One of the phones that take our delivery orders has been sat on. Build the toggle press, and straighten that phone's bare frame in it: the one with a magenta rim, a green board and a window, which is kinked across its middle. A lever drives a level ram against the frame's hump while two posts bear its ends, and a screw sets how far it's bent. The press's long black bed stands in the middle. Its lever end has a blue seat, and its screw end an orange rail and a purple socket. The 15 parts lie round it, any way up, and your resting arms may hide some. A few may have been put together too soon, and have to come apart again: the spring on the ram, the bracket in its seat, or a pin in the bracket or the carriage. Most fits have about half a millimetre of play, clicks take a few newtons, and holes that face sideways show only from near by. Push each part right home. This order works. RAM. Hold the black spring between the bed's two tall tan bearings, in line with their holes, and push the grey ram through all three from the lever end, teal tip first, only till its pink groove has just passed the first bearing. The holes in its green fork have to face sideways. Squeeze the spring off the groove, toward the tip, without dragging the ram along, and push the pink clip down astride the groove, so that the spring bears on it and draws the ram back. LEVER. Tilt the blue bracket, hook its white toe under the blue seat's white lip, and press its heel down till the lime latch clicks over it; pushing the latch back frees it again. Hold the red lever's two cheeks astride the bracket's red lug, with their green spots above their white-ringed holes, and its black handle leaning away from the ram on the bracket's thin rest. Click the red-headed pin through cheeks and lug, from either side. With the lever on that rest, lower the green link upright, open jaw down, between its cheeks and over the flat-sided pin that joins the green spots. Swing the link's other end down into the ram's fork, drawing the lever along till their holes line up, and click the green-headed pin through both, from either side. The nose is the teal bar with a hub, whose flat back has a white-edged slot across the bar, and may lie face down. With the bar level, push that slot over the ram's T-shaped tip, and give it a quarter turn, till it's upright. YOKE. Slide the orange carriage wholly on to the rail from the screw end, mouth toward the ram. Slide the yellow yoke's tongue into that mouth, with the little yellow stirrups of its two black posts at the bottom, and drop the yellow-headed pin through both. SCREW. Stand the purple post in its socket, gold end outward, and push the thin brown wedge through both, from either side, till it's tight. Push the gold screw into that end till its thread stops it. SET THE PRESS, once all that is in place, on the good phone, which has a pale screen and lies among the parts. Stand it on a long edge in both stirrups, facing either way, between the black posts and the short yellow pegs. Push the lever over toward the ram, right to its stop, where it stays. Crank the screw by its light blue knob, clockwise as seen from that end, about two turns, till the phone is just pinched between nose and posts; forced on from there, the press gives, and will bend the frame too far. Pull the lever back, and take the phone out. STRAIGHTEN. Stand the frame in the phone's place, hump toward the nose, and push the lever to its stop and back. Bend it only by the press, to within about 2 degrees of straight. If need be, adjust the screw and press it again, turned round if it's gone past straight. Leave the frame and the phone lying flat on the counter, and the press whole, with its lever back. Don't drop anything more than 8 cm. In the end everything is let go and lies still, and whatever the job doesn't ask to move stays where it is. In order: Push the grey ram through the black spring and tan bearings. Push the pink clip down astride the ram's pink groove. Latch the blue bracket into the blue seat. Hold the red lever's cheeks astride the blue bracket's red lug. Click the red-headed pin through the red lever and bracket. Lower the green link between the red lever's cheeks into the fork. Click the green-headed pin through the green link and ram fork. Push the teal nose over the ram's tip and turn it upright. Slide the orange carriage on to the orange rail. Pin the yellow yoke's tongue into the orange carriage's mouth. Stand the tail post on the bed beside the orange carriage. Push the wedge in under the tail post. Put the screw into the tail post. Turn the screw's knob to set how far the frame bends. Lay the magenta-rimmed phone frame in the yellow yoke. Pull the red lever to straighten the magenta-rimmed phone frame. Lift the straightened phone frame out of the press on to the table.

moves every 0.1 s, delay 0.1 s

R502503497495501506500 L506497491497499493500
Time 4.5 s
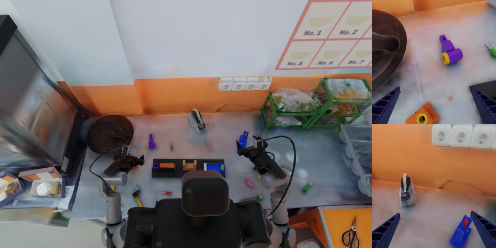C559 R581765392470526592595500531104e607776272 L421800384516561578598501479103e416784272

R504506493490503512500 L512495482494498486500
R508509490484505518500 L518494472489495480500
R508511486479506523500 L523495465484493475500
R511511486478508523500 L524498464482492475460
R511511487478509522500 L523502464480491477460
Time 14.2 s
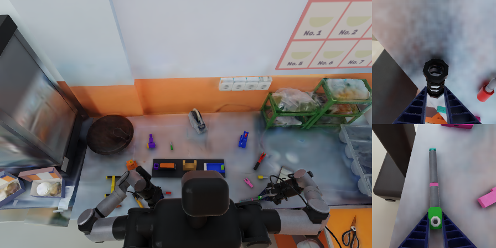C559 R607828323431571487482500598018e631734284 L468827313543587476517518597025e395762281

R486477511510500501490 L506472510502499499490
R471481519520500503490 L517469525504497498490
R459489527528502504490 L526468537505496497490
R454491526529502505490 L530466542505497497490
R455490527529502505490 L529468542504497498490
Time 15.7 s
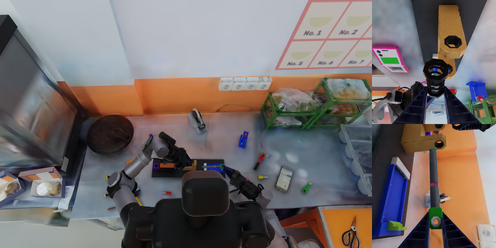C559 R551808367427510567497401511018e605773256 L507797366555583498501501600025e421760324

R489497509508501502490 L507504511501499500490
R492498506505500501490 L506503507
R497499503 L503501503
L501499502
hold
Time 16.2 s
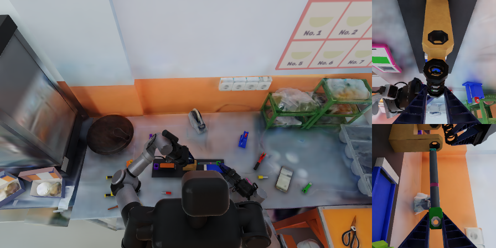C559 R546807371427501568499400500018e597780259 L510799370555583499500501600025e425760326

hold
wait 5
L502501500501500498490
L503501500
L501502499
hold
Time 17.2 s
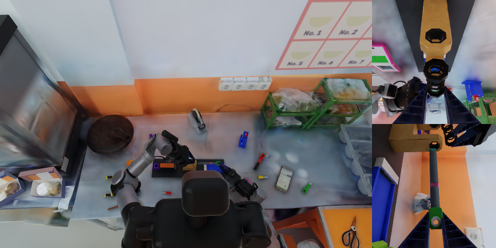C559 R546807371427501568499400500018e597780259 L511799370557582500500500600025e425761326

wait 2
L500502500
L500504500
L498504500
L495502500
L495502500500500502490
L497503500500500505490
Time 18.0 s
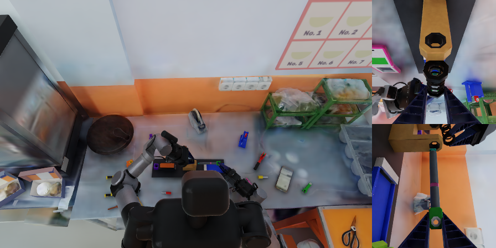C559 R546807371427501568499400500018e597780259 L510800370557582500500499600025e425761326

L499503500500500507490
L499503500500500507490
L499505500500500506490
L499507500499500505490
L498510500
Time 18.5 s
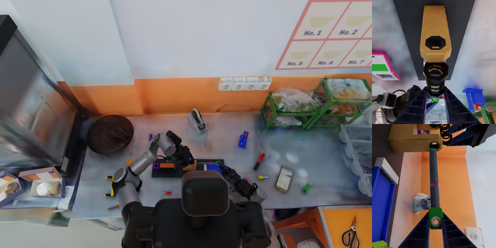C559 R546807371427501568499400500018e597780259 L510801370549587501501499600025e427759328

L498511501
L498509501
L498509500
L498509500
L498509500
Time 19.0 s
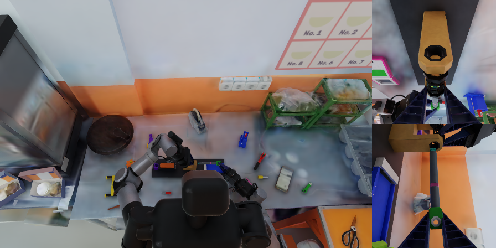C559 R546807371427501568499400500018e597780259 L510805370547588500501499600025e428760328

L496506500
L494504500
L494502501
L494501500
L493501500
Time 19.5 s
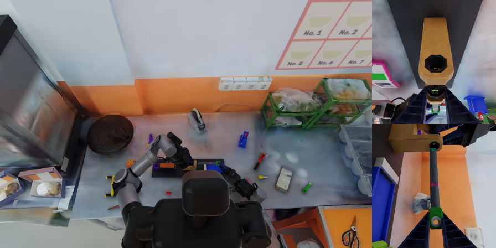C559 R546807371427501568499400500018e597780259 L509807370547588500501500600025e427760327

L494501500
L496500500
L497500500
L498501500
L498501500
L498501500
L498501500
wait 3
R498500500500501501490
R497500500
